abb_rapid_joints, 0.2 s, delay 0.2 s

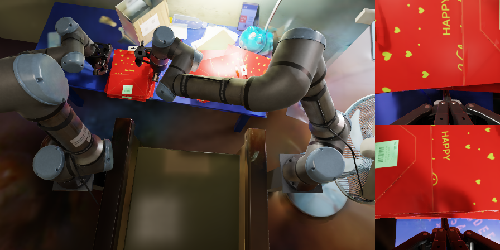R joints -26 -129 -84 -46 94 -18, 430 148 197, 3 20 -98, 99 -13 0, 0. L joints -79 -102 -125 -47 79 109, 462 378 183, -3 -20 -98, -99 14 0, 0. Camera -155 -7 1258, 31 1 -95, 1 -100 0
T_ROB_R: MoveAbsJ [-25.9,-129.4,-83.8,-45.7,93.6,-18.1], vmax, fine, tool0;
T_ROB_R: g_MoveTo 0.0;
T_ROB_L: MoveAbsJ [-78.9,-101.9,-125.3,-46.7,79.0,109.4], vmax, fine, tool0;
T_ROB_L: g_MoveTo 0.0;

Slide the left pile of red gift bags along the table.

T_ROB_R: MoveAbsJ [-24.2,-129.9,-83.0,-45.8,92.2,-11.0], vmax, fine, tool0;
T_ROB_L: MoveAbsJ [-78.3,-103.3,-123.1,-48.7,79.0,115.1], vmax, fine, tool0;
